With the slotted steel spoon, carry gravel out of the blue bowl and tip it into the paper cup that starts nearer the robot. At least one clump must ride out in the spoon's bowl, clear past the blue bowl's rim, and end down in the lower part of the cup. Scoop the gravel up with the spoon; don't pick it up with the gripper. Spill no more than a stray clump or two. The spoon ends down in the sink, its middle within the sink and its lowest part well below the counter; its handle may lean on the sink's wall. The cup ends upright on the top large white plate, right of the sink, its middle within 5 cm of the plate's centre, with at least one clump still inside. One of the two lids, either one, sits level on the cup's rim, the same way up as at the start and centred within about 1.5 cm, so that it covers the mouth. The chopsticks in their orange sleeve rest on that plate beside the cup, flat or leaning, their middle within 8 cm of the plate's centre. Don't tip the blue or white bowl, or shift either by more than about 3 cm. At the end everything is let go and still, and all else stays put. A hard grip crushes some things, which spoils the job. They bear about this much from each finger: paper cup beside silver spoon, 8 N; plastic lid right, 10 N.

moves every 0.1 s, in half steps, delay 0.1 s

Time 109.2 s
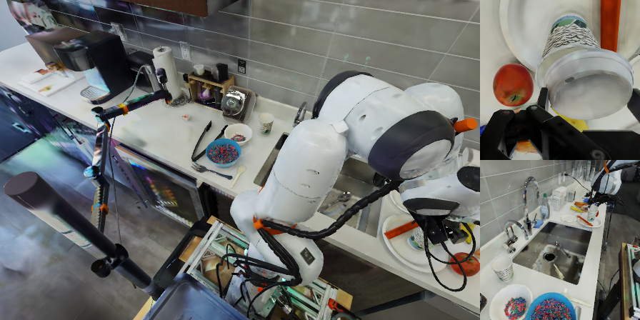C549 R670683333539592507483500598082e555557323

R529480488499502494490
R529480488499502494490
R527482490
R523486493
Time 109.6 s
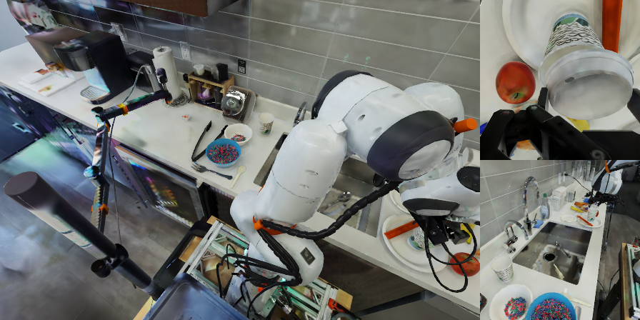C549 R671682333540591507483500599082e555557322

R518490497
R510498503
R505504503
R501508504
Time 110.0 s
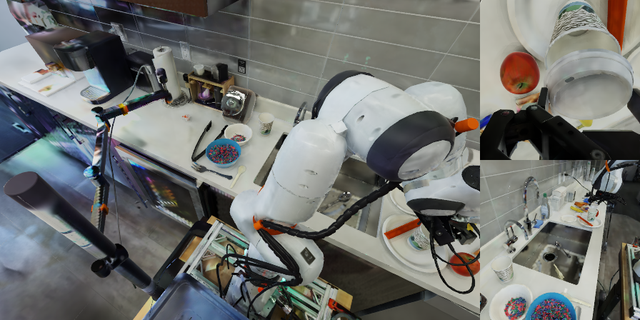C549 R674679331542590507483500599082e555557322

R500508502
R500508500
R500508500
R502506500
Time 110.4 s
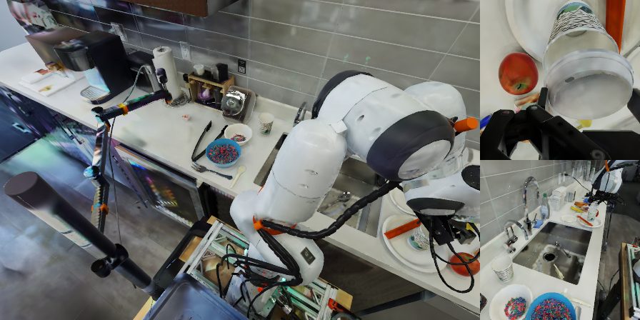C549 R674680332542591507483500599082e555557322

R502502500
hold
hold
hold
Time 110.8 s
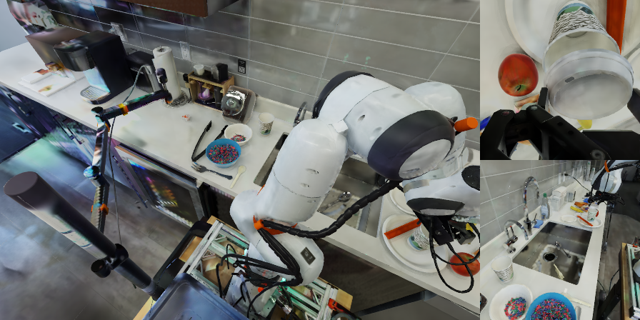C549 R674680332541591507483500599082e555557323

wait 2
R498512498
R498524498
R498530498
R500532498
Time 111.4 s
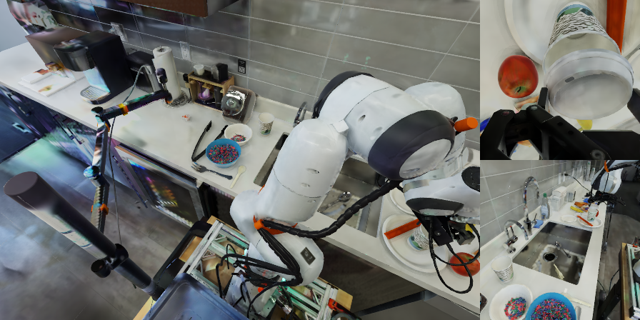C549 R674681332541591507483500599082e555557323

R504526497
R508520497
R508512499
R508508499
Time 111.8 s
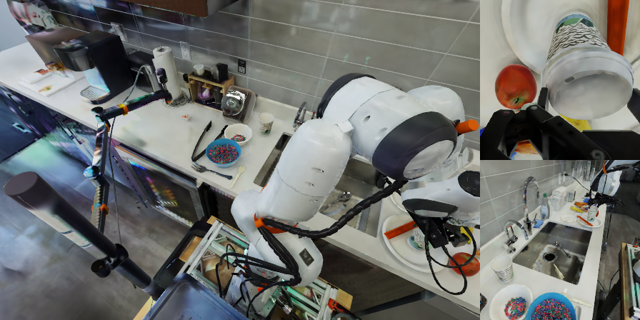C549 R672686332539592507483499599082e558559324

R508506499
R508504499
R508502497
R508502497
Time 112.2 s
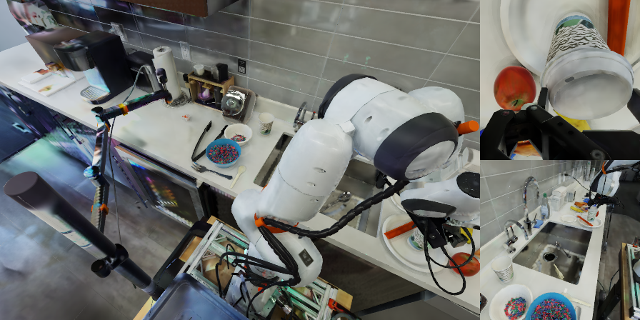C549 R673687332539592507483499599082e559559324

R508500497
R506500499
hold
hold
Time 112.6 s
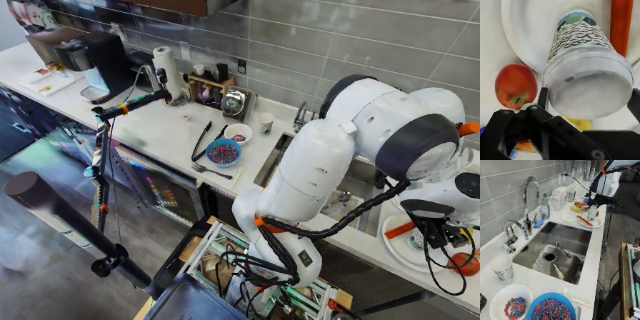C549 R674687332541591507483500599082e559559324

hold
hold
hold
R498500500500500500514
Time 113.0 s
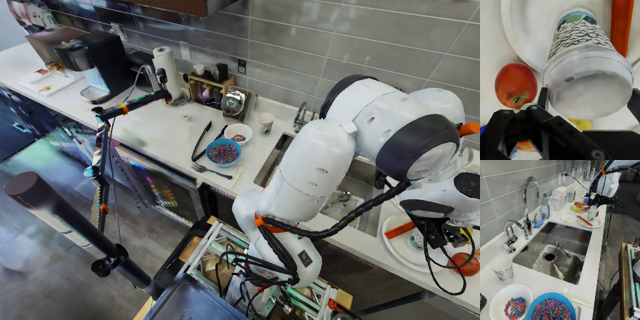C549 R674687332541591507483500599082e559560324

R498500500500500500506
R498500500500500500506
hold
hold
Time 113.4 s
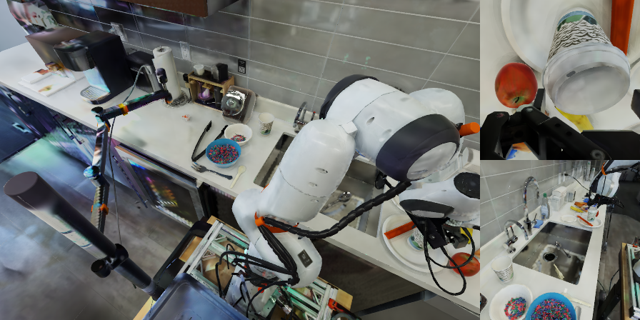C549 R674687332541591507483500599088e559560324

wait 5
R498504498
R497506496
R497510496
R497514494
R497512494
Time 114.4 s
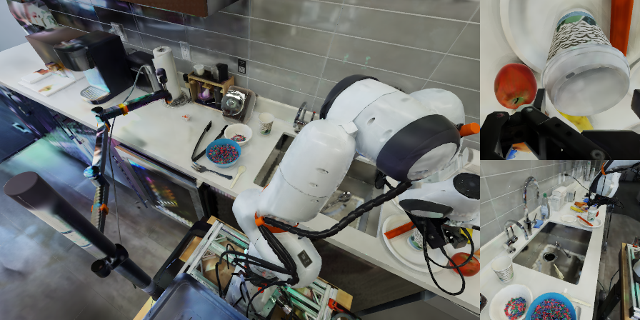C549 R674687332541591507483500599088e560560324

R499508494
R499504496
hold
hold
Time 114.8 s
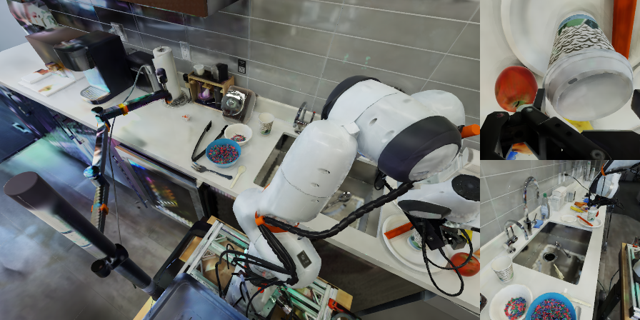C549 R673688331541591507483500599088e560560324

hold
R501500496
R505500491
R506498489
R506498487
R505498491
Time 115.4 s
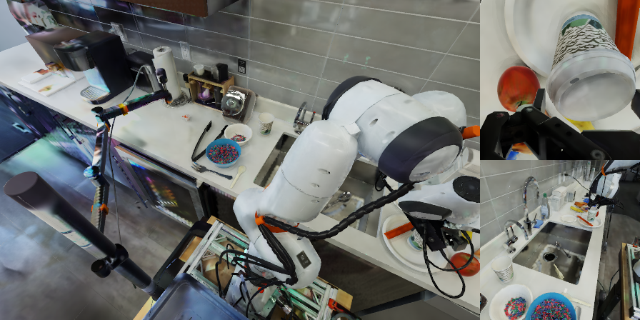C549 R674689330541591506483501599088e561560324

R506498497
R504498501
R505498503
R504498501
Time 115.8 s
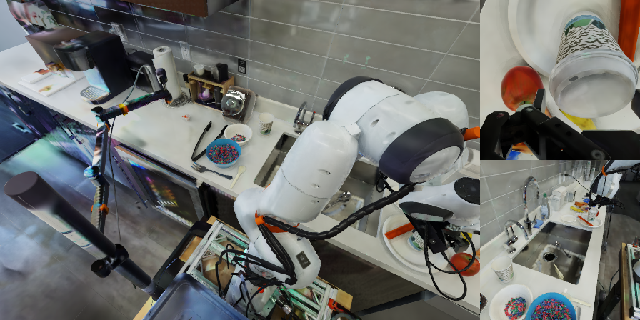C549 R674689329541591506483501599088e561560323

R504498501
R504498501
R504498501
hold
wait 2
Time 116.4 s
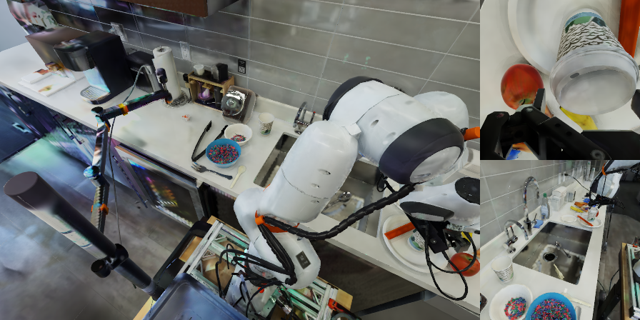C549 R674688329542591507483501599088e561560323

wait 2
R499486504
R497468507
R497428507
R493390507
R487380508
R479386509506502501500
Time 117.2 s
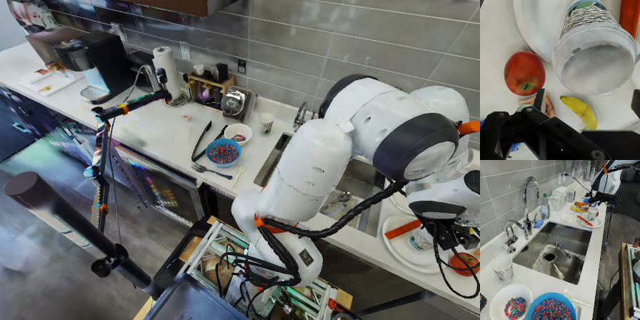C549 R677680329542591505482503598088e557558323

R475424506507504503500
R472460502505504503500
R472488502
R472502502
